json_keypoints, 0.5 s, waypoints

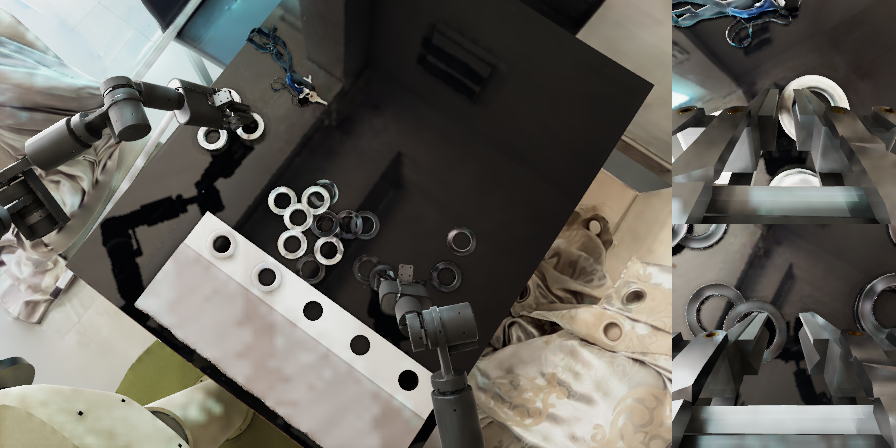R 533 -195 28, 30 16 -94, 47 -88 0, 28. L 641 310 36, 47 -30 -83, -54 -84 0, 12. Camera 365 -145 1202, 16 11 -98, 58 -82 0
{"right": {"points": [497.0, -214.0, 141.4, 521.2, -173.5, 28.5, 544.0, -215.8, 28.4]}, "left": {"points": [584.9, 347.0, 135.0, 632.7, 296.9, 35.7, 650.2, 324.1, 35.6]}}

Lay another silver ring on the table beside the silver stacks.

{"right": {"points": [498.0, -212.9, 139.3, 521.4, -170.7, 26.5, 545.7, -215.6, 26.3]}, "left": {"points": [584.2, 346.6, 127.6, 633.1, 297.9, 28.3, 649.1, 322.9, 28.4]}}
